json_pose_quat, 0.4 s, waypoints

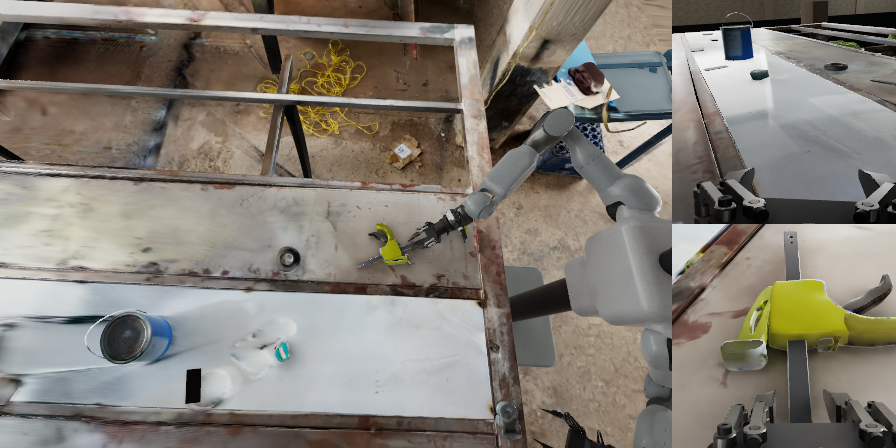R 641 -151 7, 63 29 -72, 42 -91 0, 42. L 299 448 126, 88 -38 -28, -40 -92 -3, 89. Camera 928 285 1343, 2 -36 -93, -100 -4 0
{"right": {"position": [0.641, -0.151, 0.007], "rotation": [0.079, -0.907, -0.199, -0.363], "gripper": 0.042}, "left": {"position": [0.299, 0.448, 0.126], "rotation": [0.111, 0.783, -0.172, 0.588], "gripper": 0.089}}

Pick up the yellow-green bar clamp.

{"right": {"position": [0.641, -0.150, -0.002], "rotation": [0.079, -0.906, -0.200, -0.364]}}
